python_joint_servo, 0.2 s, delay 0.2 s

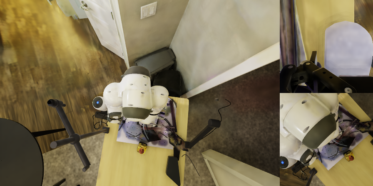R joints 63 2 31 -168 -6 166 108, -25 313 18, 2 -6 -100, 13 99 -6, 87. Camera -108 66 1208, 19 3 -98, 13 -99 0
arm.servo_j([1.098, 0.039, 0.538, -2.931, -0.113, 2.896, 1.893])
arm.gripper.move(0.087)

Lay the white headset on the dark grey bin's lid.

arm.servo_j([1.077, 0.030, 0.587, -2.917, 0.026, 2.889, 1.795])
arm.gripper.move(0.043)
